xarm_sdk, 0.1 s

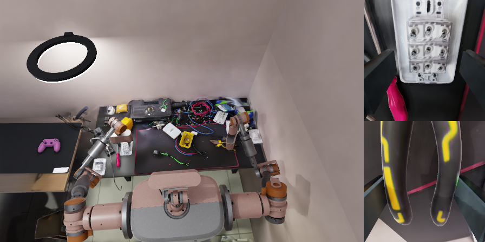R 453 -376 64, -6 -13 -99, 91 -42 0, 58. L 523 339 57, -1 0 -100, 0 -100 0, 58. Camera -158 -16 1353, 55 -3 -84, -7 -100 -1
right.set_servo_cartesian([452.9, -375.9, 63.6, 179.7, 8.1, 64.8])
right.set_gripper_position(633)
left.set_servo_cartesian([522.9, 339.0, 57.2, -179.9, 0.3, 0.0])
left.set_gripper_position(627)

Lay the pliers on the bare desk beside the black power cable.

right.set_servo_cartesian([438.4, -399.3, 64.6, 180.0, 7.7, 48.4])
right.set_gripper_position(452)
left.set_servo_cartesian([491.3, 351.7, 89.5, -179.9, -0.3, 2.1])
left.set_gripper_position(531)
